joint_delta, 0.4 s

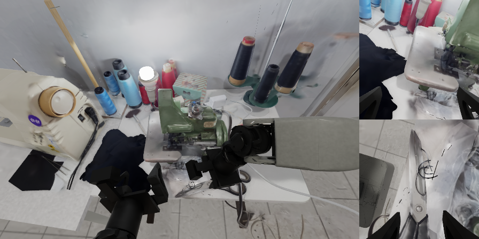R joints -65 -16 100 90 -27 -43 38, 431 188 58, -10 35 -93, 95 30 1, 47. L joints -36 8 21 -131 35 32 1, 407 364 175, 92 0 -38, 12 -95 29, 89. Camera 269 240 565, 61 7 -79, 4 -100 -6

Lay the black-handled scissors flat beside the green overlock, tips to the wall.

R533504475487546500522501 L500500500500500500499500
